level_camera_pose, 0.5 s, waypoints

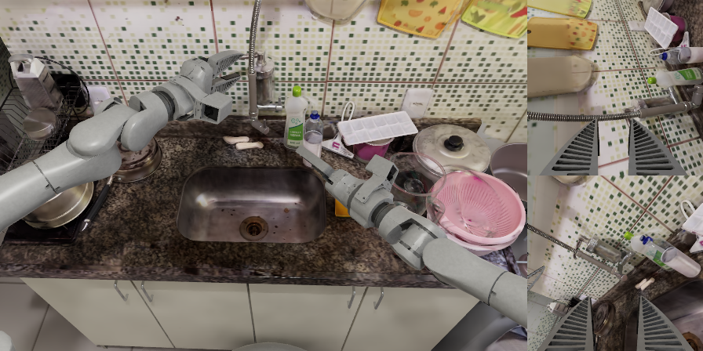R 90 769 655, -53 24 81, 53 84 10, 68. L -80 592 784, 50 27 82, -21 96 -19, 46. Camera 1030, -2 79 62, 100 3 0
R522692414447524581553584510068 L480648446550527582479596481046

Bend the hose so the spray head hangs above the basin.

R522692414447524581553584510069 L482625445555516582553570452048
